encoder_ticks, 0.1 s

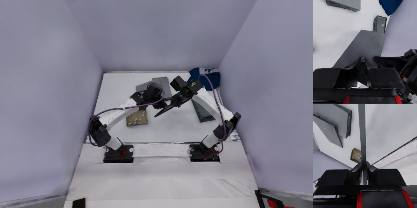R joints 40 91 99 -82 8 99, 248 -77 245, 29 7 -95, -81 -51 -28, 13. L joints -47 87 79 -40 2 -68, 252 -22 228, 43 -52 -74, 20 -74 64, 15. Camera -167 40 969, 50 -1 -87, -1 -100 0
2507,3088,3175,1118,2140,3171,13,1512,3032,2943,1596,2075,1269,15

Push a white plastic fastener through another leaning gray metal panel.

2504,3087,3175,1126,2141,3169,0,1508,3031,2943,1590,2073,1267,0
